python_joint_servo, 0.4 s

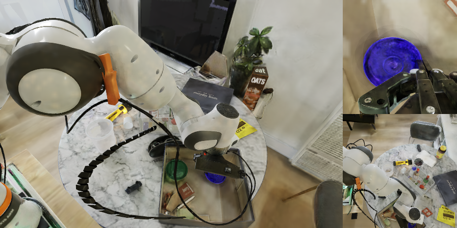R joints -30 47 -5 -98 8 144 -63, 537 -372 40, -2 1 -100, -40 92 2, 3. Camera 133 -465 742, 59 41 -70, 59 -81 3
arm.servo_j([-0.517, 0.814, -0.086, -1.714, 0.135, 2.518, -1.103])
arm.gripper.move(0.003)

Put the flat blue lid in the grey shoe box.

arm.servo_j([-0.530, 0.854, -0.076, -1.686, 0.144, 2.560, -1.115])
arm.gripper.move(0.000)
